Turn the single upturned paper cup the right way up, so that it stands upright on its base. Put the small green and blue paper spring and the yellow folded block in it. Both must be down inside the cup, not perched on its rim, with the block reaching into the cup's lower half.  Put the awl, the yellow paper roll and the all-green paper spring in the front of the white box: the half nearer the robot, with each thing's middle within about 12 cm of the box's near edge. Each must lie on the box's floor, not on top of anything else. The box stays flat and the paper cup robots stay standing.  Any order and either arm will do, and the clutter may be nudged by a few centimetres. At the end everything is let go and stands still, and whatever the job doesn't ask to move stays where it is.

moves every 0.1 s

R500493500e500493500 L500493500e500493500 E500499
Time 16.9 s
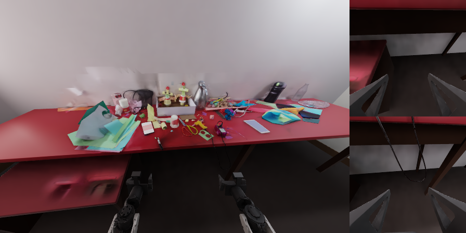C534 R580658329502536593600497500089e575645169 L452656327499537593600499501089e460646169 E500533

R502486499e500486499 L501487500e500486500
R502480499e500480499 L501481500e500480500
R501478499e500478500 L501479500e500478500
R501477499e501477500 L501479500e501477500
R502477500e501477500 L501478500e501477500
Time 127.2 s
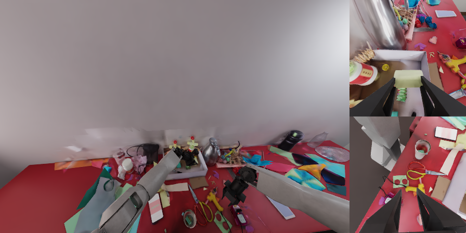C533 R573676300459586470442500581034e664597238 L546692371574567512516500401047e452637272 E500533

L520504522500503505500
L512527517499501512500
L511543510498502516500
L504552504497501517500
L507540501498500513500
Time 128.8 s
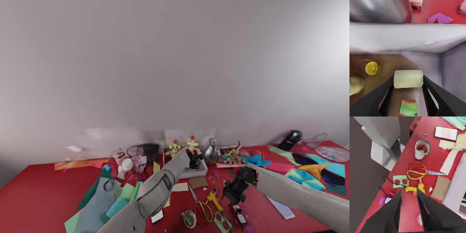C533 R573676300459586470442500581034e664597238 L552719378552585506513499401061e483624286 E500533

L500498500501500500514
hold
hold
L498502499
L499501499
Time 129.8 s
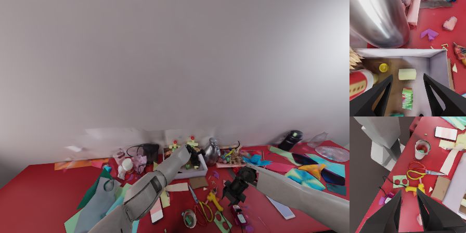C533 R573676300459586470442500581034e664597238 L553703377551586506513500401069e470627285 E500533

L480467489
L470479480
L474490479
L464490471
L453489464
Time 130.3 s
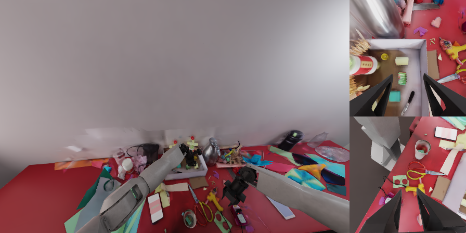C533 R573676300459586470442500581034e664597238 L541690368551585508512502401069e447632278 E500533

L443486454e430510461
L433491448e425507455
L429492444e424502450
L428490441e424497446
L428487439e424491443
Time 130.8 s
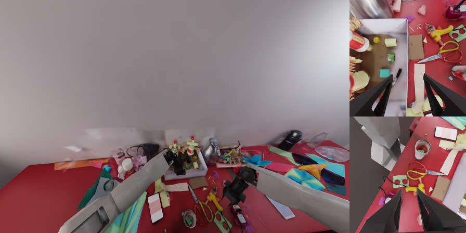C533 R573676300459586470442500581034e664597238 L520686351552585508513502401069e423635263 E500533

L425486437e424485440
L422487435e424478437
L420487432e424471434
L420486430e424463431
L418485428e424453429
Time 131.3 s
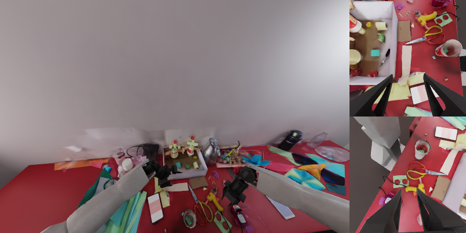C533 R573676300459586470442500581034e664597238 L495682331552585508513501401069e399629242 E500533

L417484427e425443429
L420484428e428436432
L435486440e442443445
L441487444e448440452
L445488448e453438458
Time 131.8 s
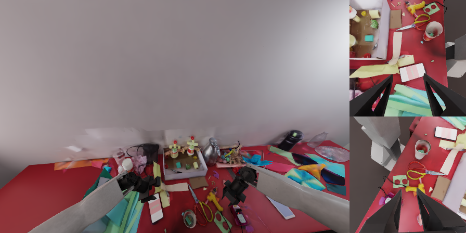C533 R573676300459586470442500581034e664597238 L471677311552585509514502401069e378613222 E500533

L457491458e464446468
L467494467e473456478
L480497478e484470487
L489498488
L499497495
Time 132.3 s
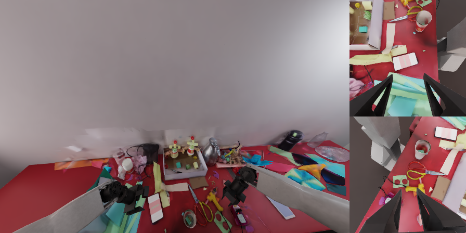C533 R573676300459586470442500581034e664597238 L460676300551586507513501401069e368598214 E500533

L501496499
L501497500
L501497501
L501497501
L501497501
L501497500
L500497500
L500498500
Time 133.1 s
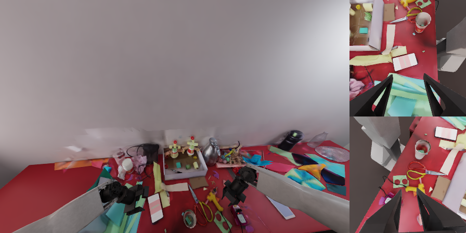C533 R573676300459586470442500581034e664597238 L460675300551586507513501401069e368597214 E500533

hold
hold
hold
hold
hold
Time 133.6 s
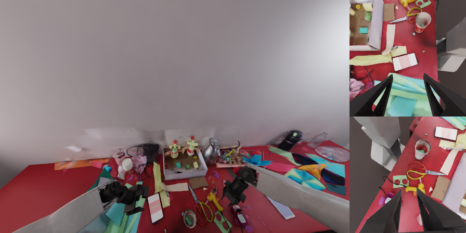C533 R573676300459586470442500581034e664597238 L460675300551586507513501401069e368597214 E500533

hold
hold
hold
hold
hold
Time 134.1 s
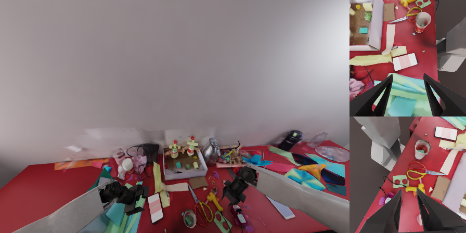C533 R573676300459586470442500581034e664597238 L460675300551586507513501401069e368597214 E500533

hold
hold
hold
